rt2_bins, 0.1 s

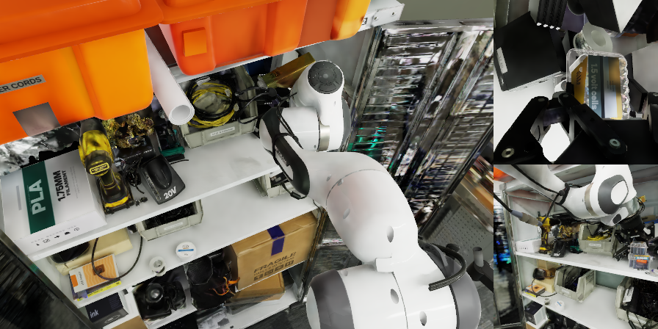R 779 -213 399, 54 -19 -82, 3 -97 24, 60. Camera 95 214 1150, 58 -24 -78, -37 -93 1

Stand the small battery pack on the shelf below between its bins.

0 115 131 131 128 128 129 196
